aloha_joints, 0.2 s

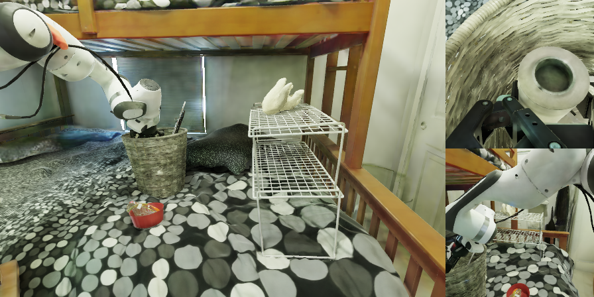R joints 51 44 -17 -85 60 143 106, 614 535 184, 12 57 -81, 94 -32 -8, 61. Camera 218 -503 505, 60 74 -30, 78 -63 0
[0.882, 0.764, -0.297, -1.476, 1.047, 2.492, 1.851, 0.69]

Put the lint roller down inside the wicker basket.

[0.883, 0.756, -0.299, -1.482, 1.047, 2.489, 1.851, 0.85]
